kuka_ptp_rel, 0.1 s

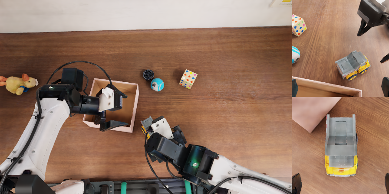R joints 62 69 39 -31 18 29, 177 -26 106, 49 27 -83, 48 -88 0, 89. L joints -2 86 62 -62 58 84, 257 93 190, 1 -85 -52, -100 -2 1, 93. Camera 67 27 788, 37 -1 -93, -4 -100 0

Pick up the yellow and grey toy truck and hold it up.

R: GRIP(88.5)
L: PTP_REL {A1 0.00, A2 -0.06, A3 -0.07, A4 0.01, A5 0.00, A6 -0.02}
